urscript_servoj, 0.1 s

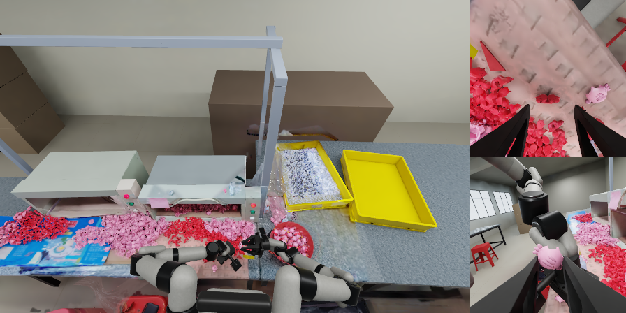R joints -24 61 -62 -106 58 -30 -67, 301 -20 217, -18 97 17, 96 21 -18, 27. L joints -41 49 -81 -122 -46 27 -71, 303 72 47, 1 4 -100, -71 71 2, 51. Camera -105 -12 1255, 69 4 -72, 4 -100 -1
servoj([-0.4129, 1.0693, -1.0746, -1.8533, 1.0062, -0.5153, -1.1740]) # right
rq_move(177) # right
servoj([-0.7182, 0.8539, -1.4196, -2.1373, -0.8089, 0.4732, -1.2425]) # left
rq_move(111) # left

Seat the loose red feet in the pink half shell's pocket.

rq_move(189) # right
servoj([-0.7159, 0.8571, -1.4161, -2.1337, -0.8141, 0.4663, -1.2241]) # left
rq_move(108) # left
